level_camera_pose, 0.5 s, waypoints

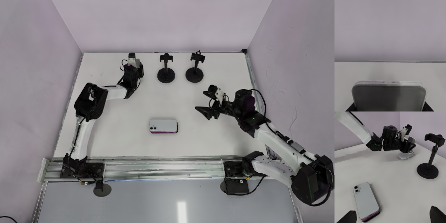R 148 716 410, -84 30 46, 49 4 87, 86. L -203 862 756, -1 21 98, 100 3 1, 63. Camera 948, -1 89 45, 100 1 0
R537679353416530546549504587086 L449715439499521598600503501063

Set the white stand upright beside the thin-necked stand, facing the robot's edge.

R537678353415527546548503588086 L450719438499522598600503501095
